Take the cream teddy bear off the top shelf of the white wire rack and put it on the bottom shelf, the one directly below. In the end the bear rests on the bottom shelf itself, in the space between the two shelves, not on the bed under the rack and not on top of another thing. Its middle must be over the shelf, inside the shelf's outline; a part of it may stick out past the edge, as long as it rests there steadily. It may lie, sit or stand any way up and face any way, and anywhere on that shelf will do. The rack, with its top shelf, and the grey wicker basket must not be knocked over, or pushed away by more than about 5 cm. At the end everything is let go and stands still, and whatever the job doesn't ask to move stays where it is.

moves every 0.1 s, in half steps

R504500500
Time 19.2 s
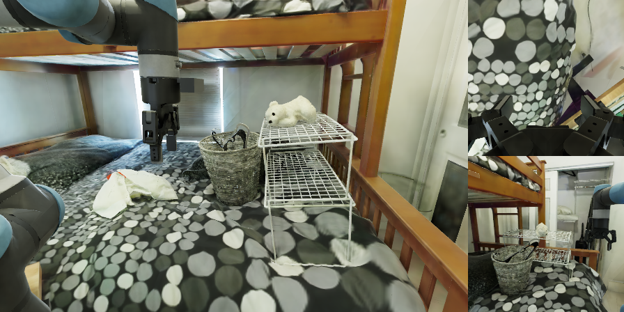C517 R463539371496600499493499400085

R516498504498498496500
R535496510497494490500
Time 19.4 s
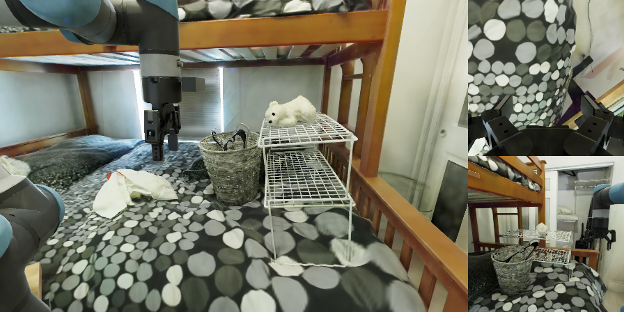C517 R464539371498600499494499400085

R554494518496492483500
R572494524496488479500
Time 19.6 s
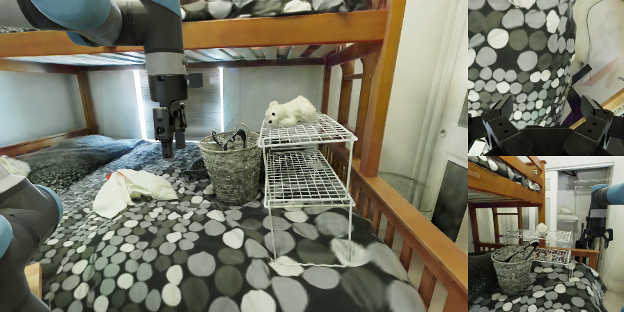C517 R470538373504600498496498400085

R585490533495488475500
R598486543495486469500
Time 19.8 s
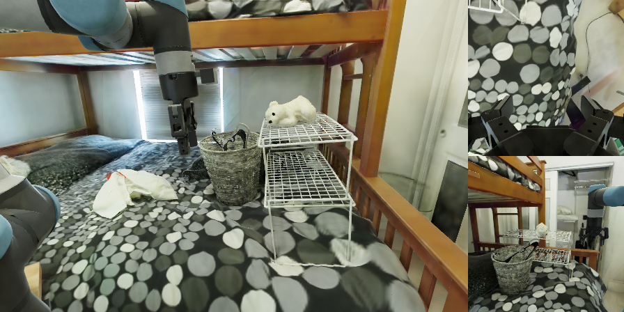C517 R478537376512599497500497400085

R605482554496484465500
R612480562496484463500
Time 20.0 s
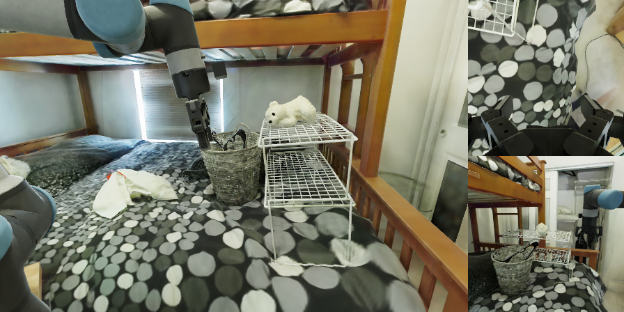C517 R488535381524597496505495400085

R613476573494484461500
R613472585497484457500
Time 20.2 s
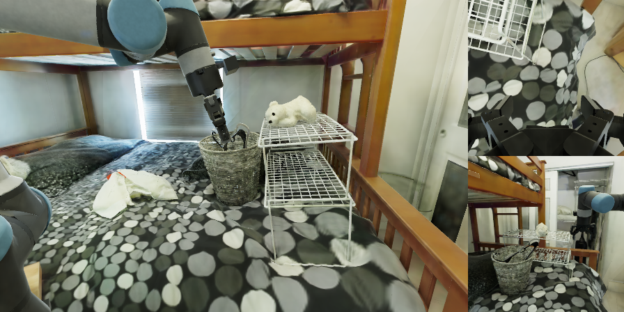C517 R498533388536593496509493401085

R606470594499484456500
R602468602501484456500
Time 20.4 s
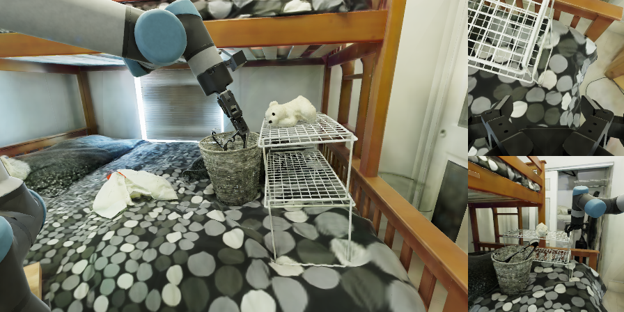C517 R508530397550587499512491401085

R591468608501486456500
R578466613503488454500
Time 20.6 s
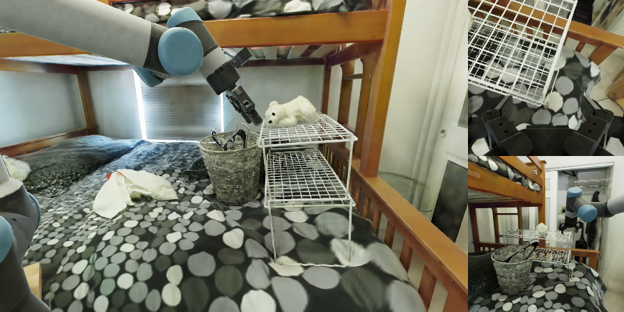C517 R517526406562579502515490402085

R564468616505490454500
R550468614507490456500
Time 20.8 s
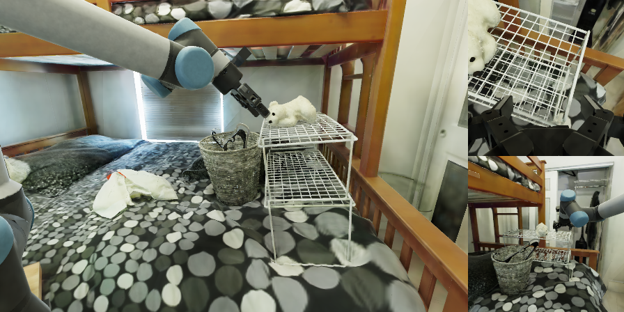C517 R522523417573568505517489402085

R536472613509492459500
R523476607510494461500
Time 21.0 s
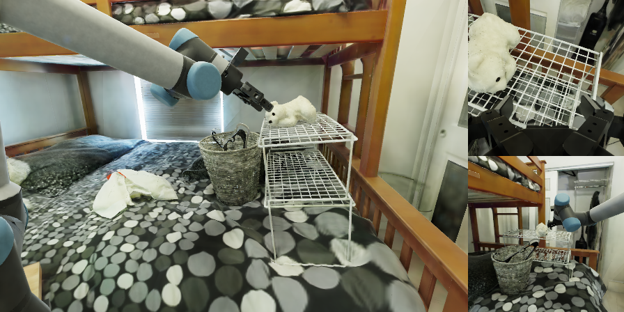C517 R525520427581558509518490402085

R511480602512494463500
R500484591512496467500
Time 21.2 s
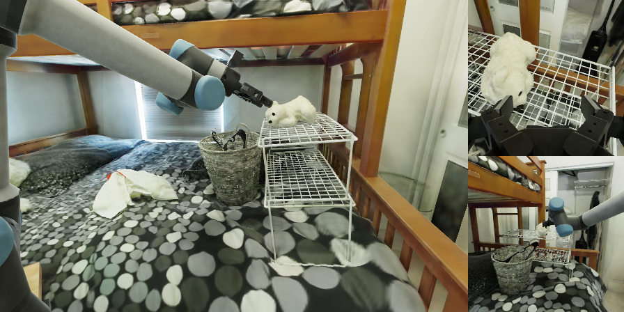C517 R526517436587547512518492402085

R491488582513496471500
R484494571513498473500
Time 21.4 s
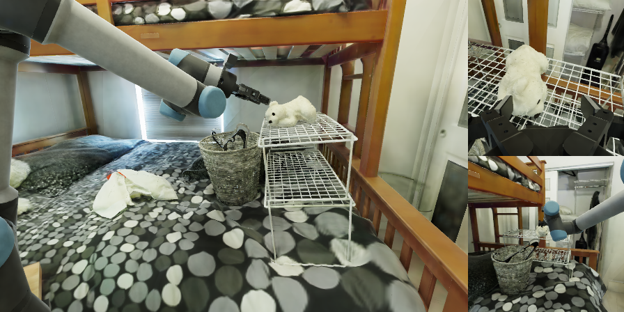C517 R526516443591538515519495402085

R481498560513498477500
R480500550510498481500
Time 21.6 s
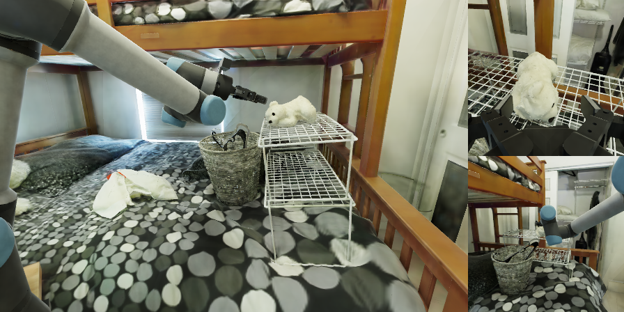C517 R524515448594531517519497402085

R482502538507498487500
R485504529505498490500
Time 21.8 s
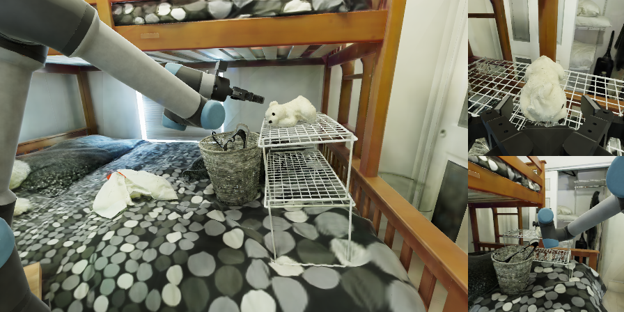C517 R522515452595526518519499402085

R490506517503500494500
R497506508
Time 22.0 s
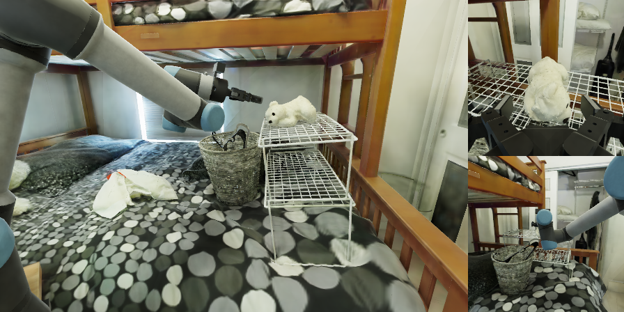C517 R522515453595524519519500402085

R500506502
R500506502
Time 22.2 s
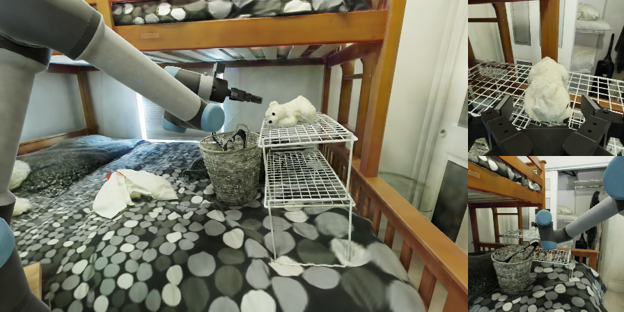C517 R522515453595524519519500402085

R500506502
R500506502
hold
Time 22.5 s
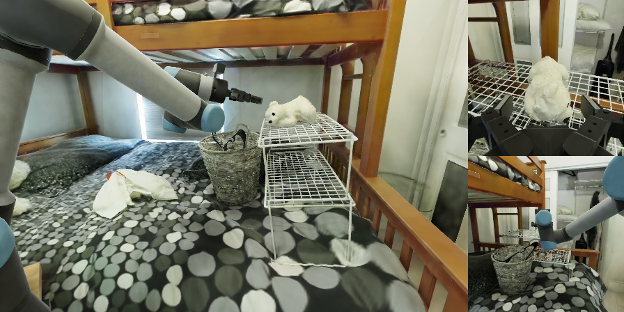C517 R522515453595524519519500402085

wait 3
R508508499500500498500
R516514498502500496500
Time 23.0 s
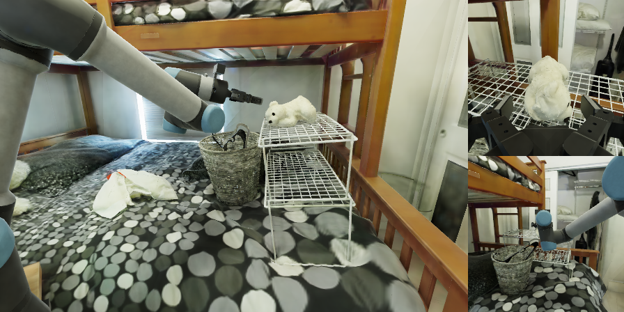C517 R522516453595524519519500402085

R523518496503502494500
R525518497501502494500
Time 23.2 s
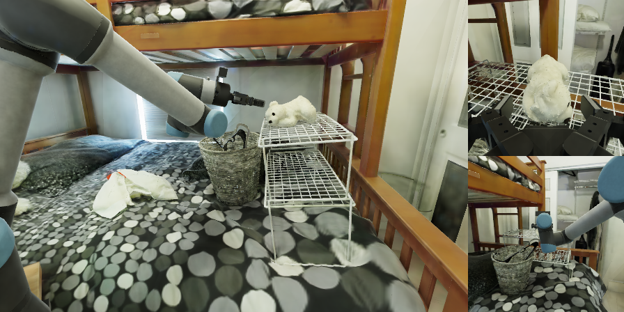C517 R524518453596522519519500402085

R526518497501502494500
R526516497
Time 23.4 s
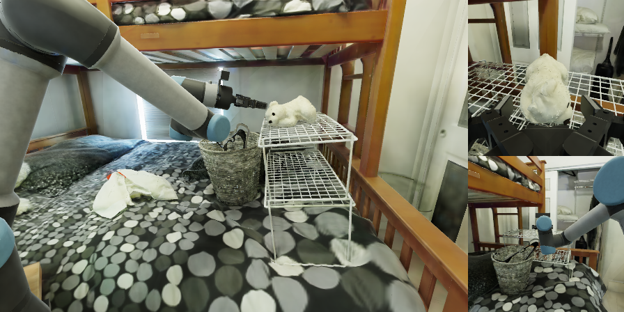C517 R526520453596520518519500402085

R526514499502502496500
R528512499500502496500
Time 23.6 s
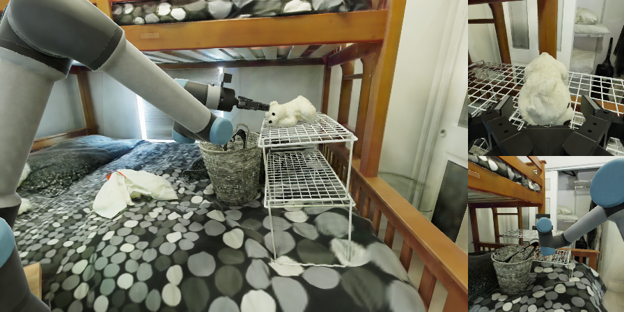C517 R528521453596519518518500402085

R530512501
R530512499
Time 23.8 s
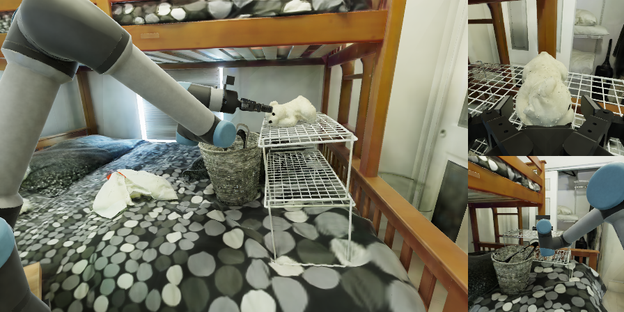C517 R531522453597518517518500402085

R530512501
R530510501
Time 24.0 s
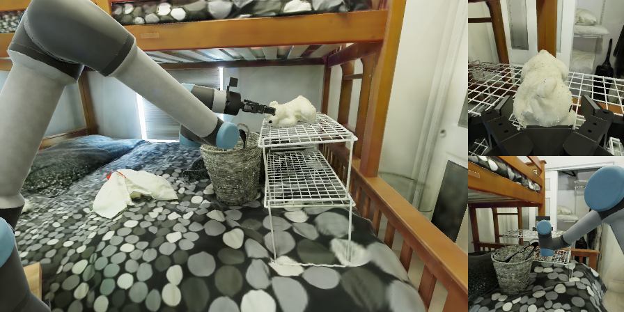C517 R533523454597518517518500402085

R530508503
R530508503
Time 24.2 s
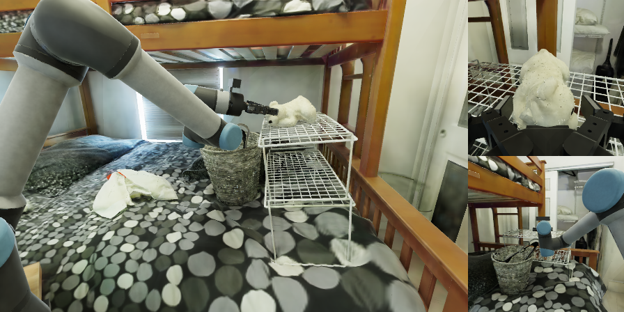C517 R536524454597518517518500402085

R528508503
R526508501
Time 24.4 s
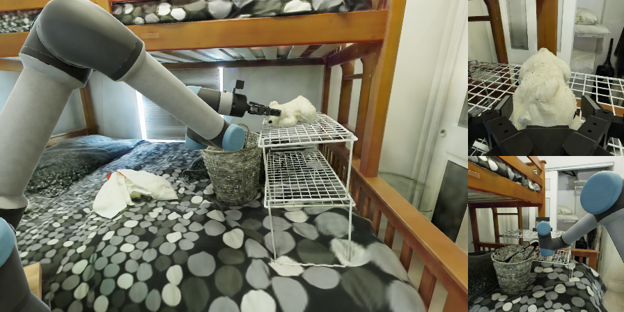C517 R538525455597518517518500402085

R518504500500500498460
R512502499500500498460
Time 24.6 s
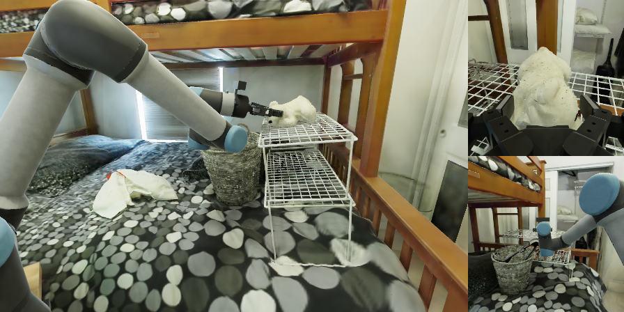C517 R539526455597518518518500402075

R506500499500500498460
R504500496502500500460
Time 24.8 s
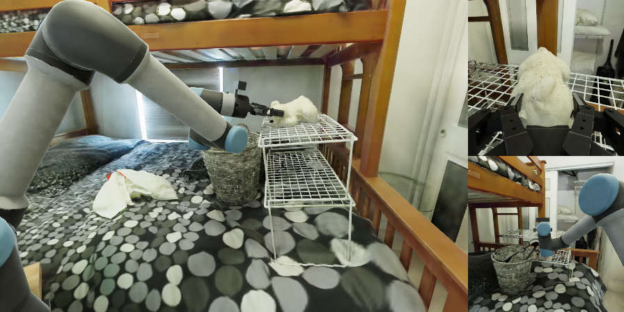C517 R539526455597517518518500402057

R504500496500500500460
R504500496500500500460
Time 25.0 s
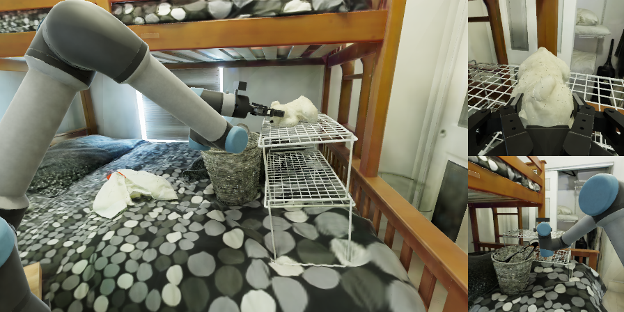C517 R539526455597517518518500402057

R502492498500500500460
R500484498
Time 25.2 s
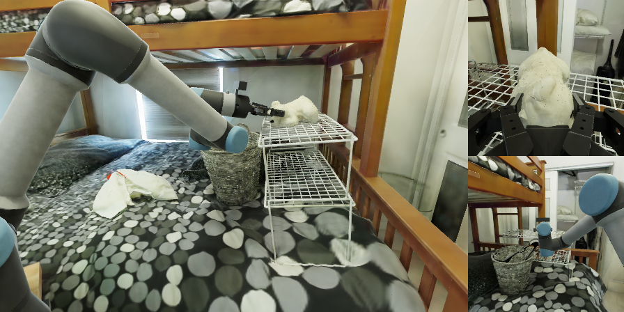C517 R540525455597518518518500402057

R490470497
R483458494
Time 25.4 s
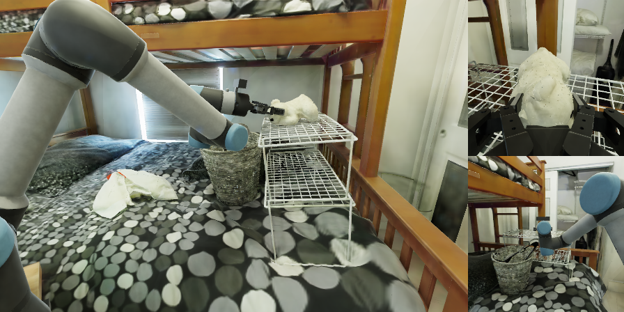C517 R539523454597518518518500402057

R474452495
R472454495
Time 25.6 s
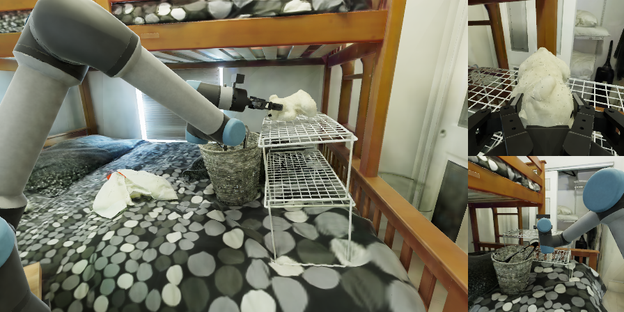C517 R537520454597518518518500402057

R478468496
R488482497
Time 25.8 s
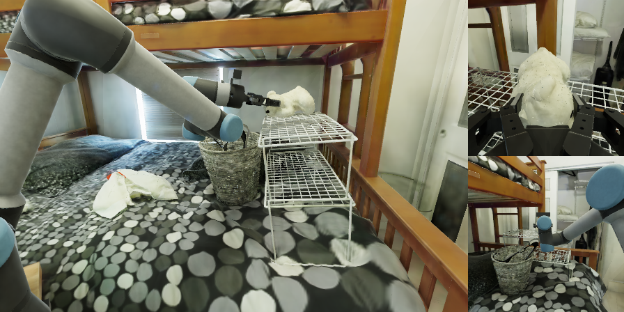C517 R536517454597518518518500402057

R496492500
R496492500
R496492500
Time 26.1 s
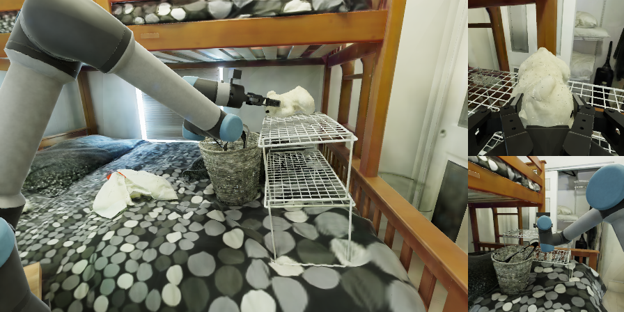C517 R535517454597518518518500402057

R496492500
R498496500
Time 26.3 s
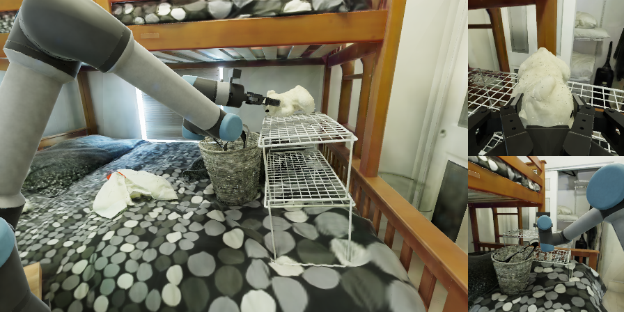C517 R535517454597518518518500402057

hold
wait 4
R486500496
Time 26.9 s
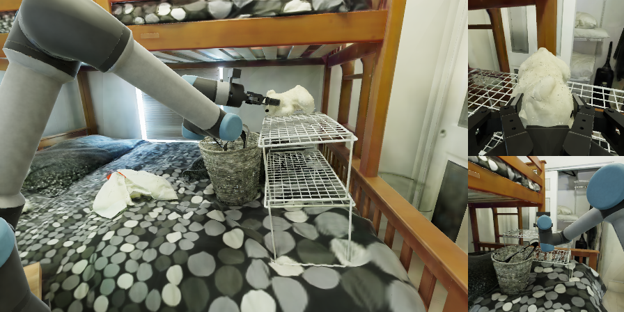C517 R535517453597518518518500402057

R451502487
R405506470500496500490
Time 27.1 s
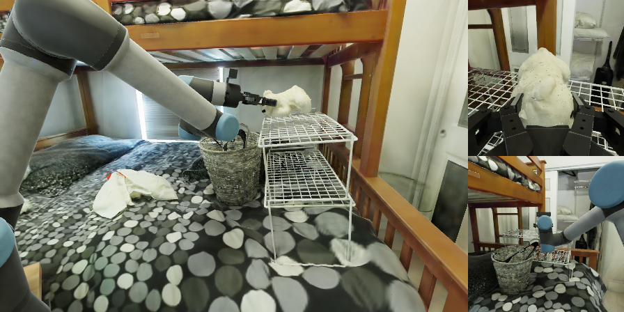C517 R530517452597518518518500402057

R361510449500492500490
R335514430500490500490
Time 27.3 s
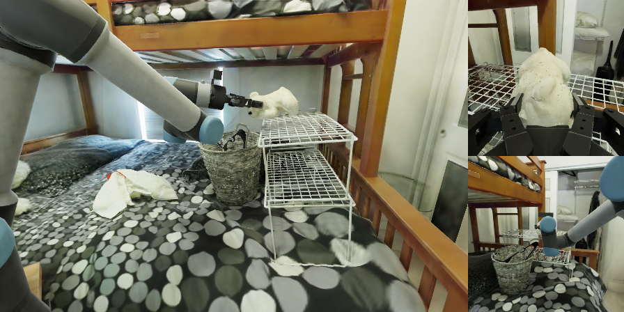C517 R517518447596518521521500402057

R322520414500492500490
R329524405500492500490
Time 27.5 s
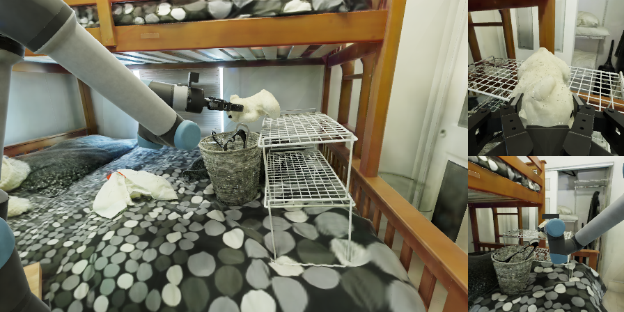C517 R500520439596518523524500403057

R347526405500492500490
R380522419500494498490
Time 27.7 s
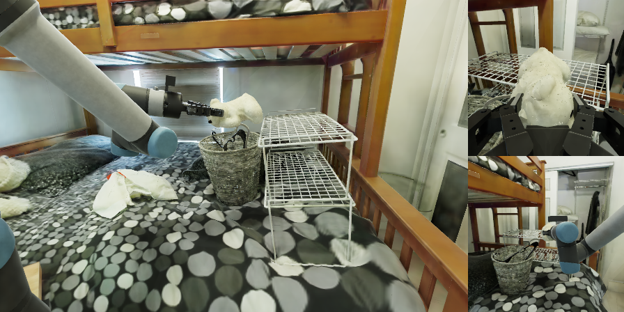C517 R487522430595518526526500403057

R423516445
R467508474
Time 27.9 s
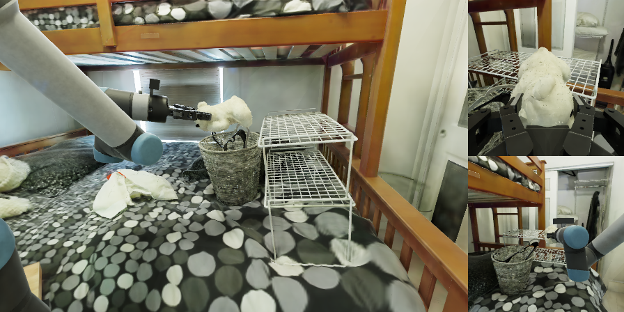C517 R480524426595517526527500404057

R492502495
hold
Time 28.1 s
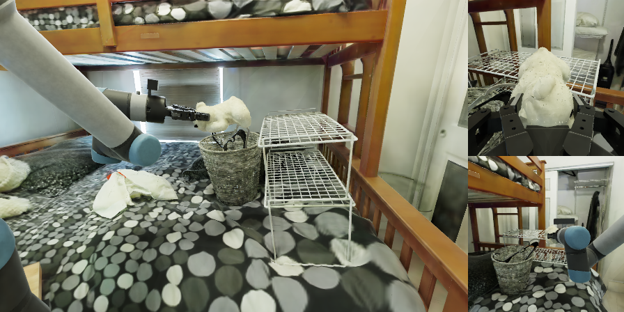C517 R480524425595517526527500404057

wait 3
R504516502
R507558507
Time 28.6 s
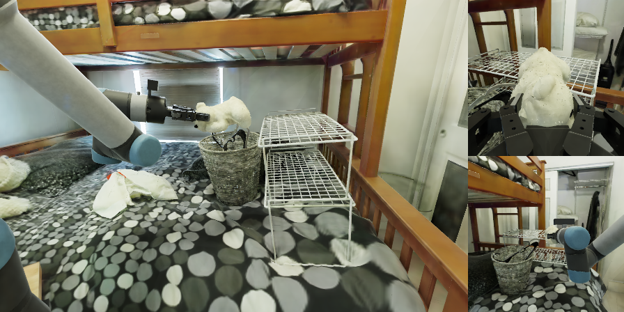C517 R480525426595517526527500404057

R511610509
R510648505
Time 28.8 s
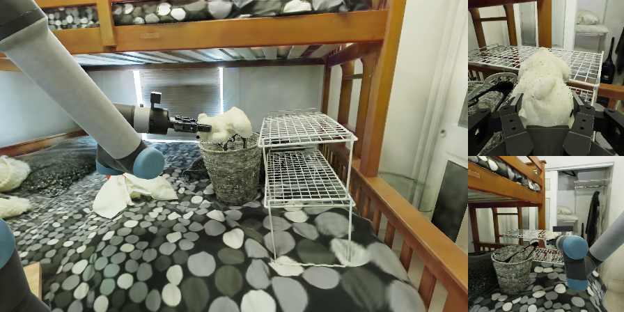C517 R481536427595517526527500404057

R505656494
R498638486
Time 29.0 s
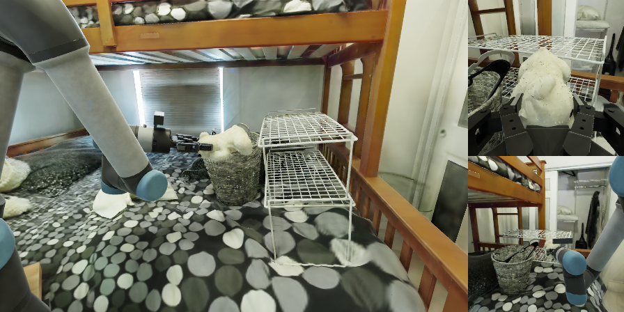C517 R481549426595517526527500404057

R496596485
R497546492
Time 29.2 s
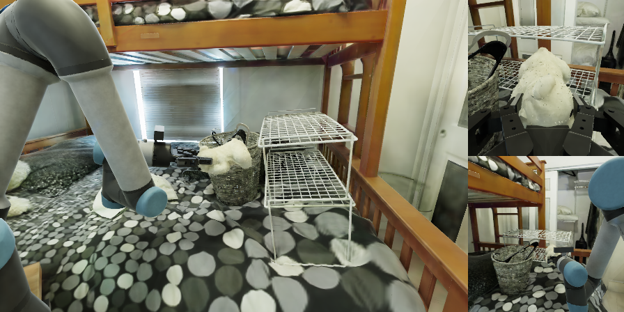C517 R481557425595517526527500404057

R500514496
R500504498
